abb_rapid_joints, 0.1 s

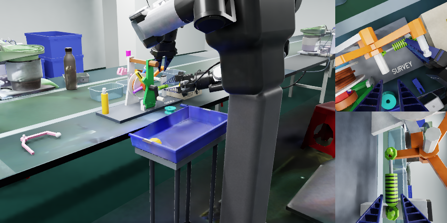R joints -19 -41 48 -87 104 15 -28, 478 -108 73, 80 55 -24, 27 2 96, 28. L joints -75 21 -50 -86 51 94 41, 437 -44 177, 32 -13 -94, -37 -93 0, 24. Camera -569 1004 473, 64 -69 -33, -73 -68 1
T_ROB_R: MoveAbsJ [-19.4,-41.4,48.3,-86.7,104.2,15.5,-28.2], vmax, fine, tool0;
T_ROB_R: g_MoveTo 27.9;
T_ROB_L: MoveAbsJ [-75.4,21.5,-49.7,-86.4,50.7,93.9,41.3], vmax, fine, tool0;
T_ROB_L: g_MoveTo 24.3;

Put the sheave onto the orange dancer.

T_ROB_R: MoveAbsJ [-19.1,-41.8,48.2,-87.2,104.1,15.3,-28.6], vmax, fine, tool0;
T_ROB_R: g_MoveTo 28.1;
T_ROB_L: g_MoveTo 24.9;
